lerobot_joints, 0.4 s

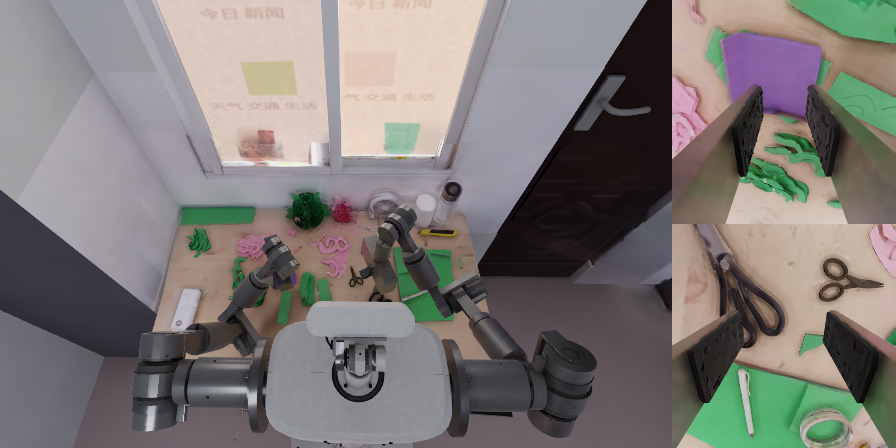R joints 148 -102 -119 -83 31 133 -62, 385 -68 118, 0 7 -100, 93 35 3, 53. L joints -111 -97 141 -121 0 135 19, 431 246 87, 20 7 -98, -92 -34 -22, 28. Camera -137 15 1276, 55 3 -84, 2 -100 -3
{"right_j1.pos": 147.7, "right_j2.pos": -101.7, "right_j3.pos": -118.9, "right_j4.pos": -83.4, "right_j5.pos": 31.0, "right_j6.pos": 133.3, "right_j7.pos": -62.4, "right_grip.pos": 56, "left_j1.pos": -110.7, "left_j2.pos": -96.6, "left_j3.pos": 140.6, "left_j4.pos": -120.8, "left_j5.pos": -0.4, "left_j6.pos": 134.6, "left_j7.pos": 18.8, "left_grip.pos": 29}

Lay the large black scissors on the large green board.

{"right_j1.pos": 139.2, "right_j2.pos": -102.5, "right_j3.pos": -131.9, "right_j4.pos": -88.0, "right_j5.pos": 31.9, "right_j6.pos": 129.9, "right_j7.pos": -74.0, "right_grip.pos": 55, "left_j1.pos": -110.6, "left_j2.pos": -96.2, "left_j3.pos": 140.2, "left_j4.pos": -121.0, "left_j5.pos": -0.7, "left_j6.pos": 134.4, "left_j7.pos": 19.2, "left_grip.pos": 29}
